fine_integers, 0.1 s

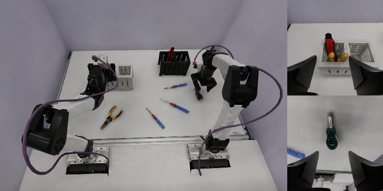R 343 -342 70, 5 0 -100, 19 -98 1, 69. L 408 224 202, 99 -1 -16, -2 -100 -1, 74. Camera -172 47 858, 53 -3 -85, -3 -100 2
34295,-34210,6995,31169,3049,729,6858,40763,22375,20220,23877,-270,20339,7390

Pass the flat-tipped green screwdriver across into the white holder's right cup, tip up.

32978,-33991,6955,31357,3119,-35,6890,40763,22362,19879,23976,-320,20175,7394
